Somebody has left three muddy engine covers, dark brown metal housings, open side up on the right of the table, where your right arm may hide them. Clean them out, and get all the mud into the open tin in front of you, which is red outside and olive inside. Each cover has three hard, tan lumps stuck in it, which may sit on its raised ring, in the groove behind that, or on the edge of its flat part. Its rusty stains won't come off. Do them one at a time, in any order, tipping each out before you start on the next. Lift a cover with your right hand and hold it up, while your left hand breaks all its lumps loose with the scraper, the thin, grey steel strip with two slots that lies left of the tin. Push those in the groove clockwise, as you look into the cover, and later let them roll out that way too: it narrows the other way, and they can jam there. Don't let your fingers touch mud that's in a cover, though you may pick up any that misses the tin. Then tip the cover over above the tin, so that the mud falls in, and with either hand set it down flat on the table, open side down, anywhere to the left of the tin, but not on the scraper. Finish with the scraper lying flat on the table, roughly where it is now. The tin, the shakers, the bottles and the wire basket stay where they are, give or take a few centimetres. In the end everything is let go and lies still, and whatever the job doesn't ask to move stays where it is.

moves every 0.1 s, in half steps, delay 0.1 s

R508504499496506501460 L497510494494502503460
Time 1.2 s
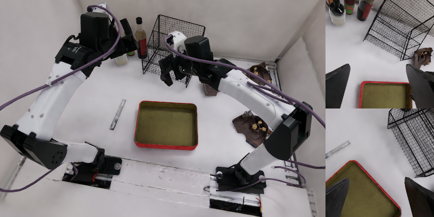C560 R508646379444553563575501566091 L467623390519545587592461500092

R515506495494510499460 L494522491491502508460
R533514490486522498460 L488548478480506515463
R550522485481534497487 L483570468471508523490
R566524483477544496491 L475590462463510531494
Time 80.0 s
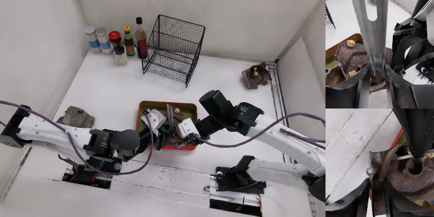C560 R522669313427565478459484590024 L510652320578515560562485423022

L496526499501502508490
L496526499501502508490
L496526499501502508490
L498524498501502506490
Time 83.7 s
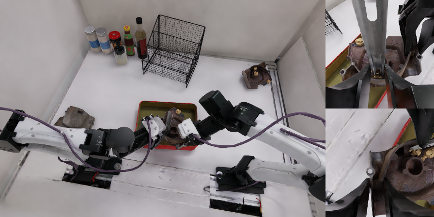C560 R523670312429566477459487590024 L506657322583518553553510415022

R491494510505500505490 L504484499499498492490
R491494510505500505490 L504484499499498492490
R491496508505500505490 L504484497499500492490
R493496507505500505490 L504486497497500492490
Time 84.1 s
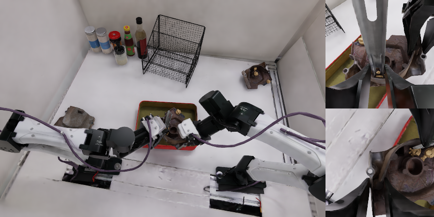C560 R523670312429566478459486590024 L506658323581518555554510417022

R493496505 L506486497497502492490
R497498505 L507486495497502492490
L507486495497504492490
L507488495497504494490
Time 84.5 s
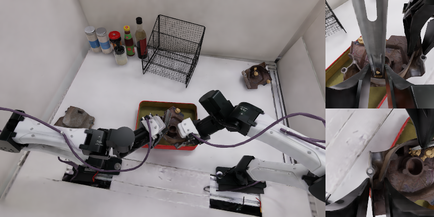C560 R522669313428565479459484590024 L506657323581518556555510417022

L505490495497504494490
L505492493
L505492493
R500504498 L503494495
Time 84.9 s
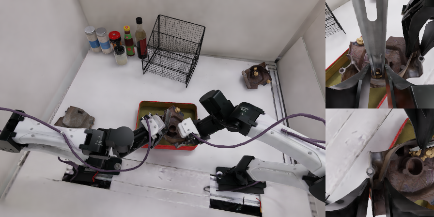C560 R522669313427565479459483590024 L506656323581516556555509417022

R500506498 L504496497
R502506498
R504506497
R504508497
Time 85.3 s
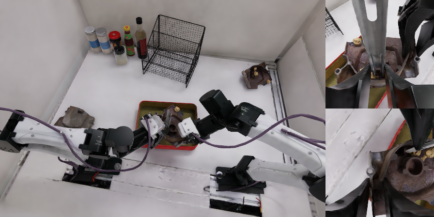C560 R522668314426565480460482590024 L507656322583516554554507416022

R503508495
R503508495
R503508495
R504508497 L499498504496504499490
R504506497 L499496506489510498490
R504504497 L499496508485524496490
R502502498 L501500506483536497490
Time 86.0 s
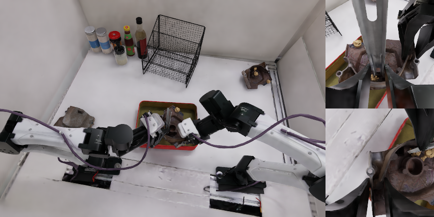C560 R522669314427565480460483590024 L507654323584515552552504415022

R502502498 L503510495488542502490
L507520481491544508490
L511526470495538509490
L509524468498528511490
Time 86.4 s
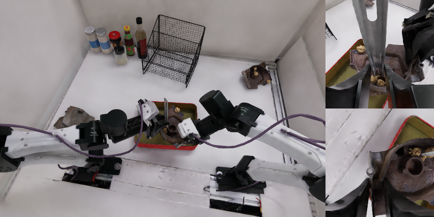C560 R522669313427565479460483590024 L506652327590514542543497410022

L504520475499518508490
L500520488501510508490
L497516494501506508490
L497516496501504508490
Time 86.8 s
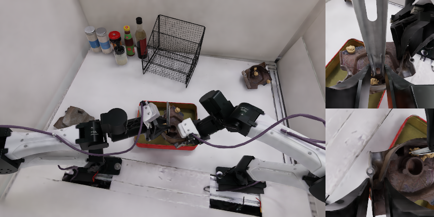C560 R522669313427565479460483590024 L507653324593516533534496406022

L496516499501502508490
L496512501
L496508503
L498504502
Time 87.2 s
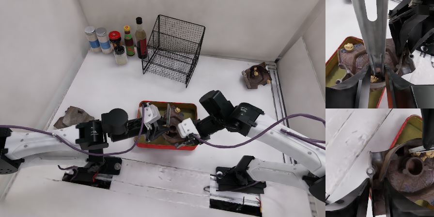C560 R522669313427565479459484590024 L507655323593518532533497406022

hold
hold
hold
L498500502508504501490
L498500502514508502490
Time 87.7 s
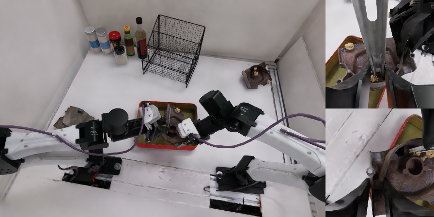C560 R522669313427565479459484590024 L507655324593519532533498406022

L497500505525514504490
L497504507533520505490
L497506509527518504490
L498508512521516503490
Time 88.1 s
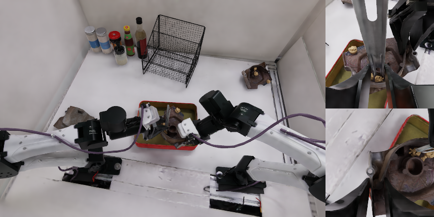C560 R522669313427565479460484590024 L506654324594517528527507404022

L499504516514510502490
L501504516510508500490
L502504514508506501490
L505502505504508499490
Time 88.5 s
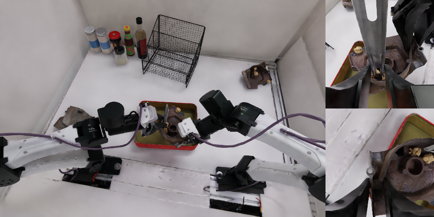C560 R523669314427565480460484590024 L504655328595517526524514404022

L506500499504508497490
L506498497503506495490
L508498497501504496490
L506498497
